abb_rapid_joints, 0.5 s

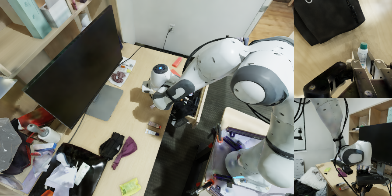R joints -18 30 4 -125 -4 156 -78, 541 -136 25, 1 -1 -100, -92 38 -1, 18. Camera 365 322 921, 24 -45 -86, -88 -47 0
MoveAbsJ [-18.4,29.6,4.1,-124.8,-3.9,155.8,-78.0], vmax, fine, tool0;
g_MoveTo 17.5;

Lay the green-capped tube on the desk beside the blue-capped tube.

MoveAbsJ [1.4,16.6,0.4,-139.8,-0.1,157.5,-26.7], vmax, fine, tool0;
g_MoveTo 0.0;
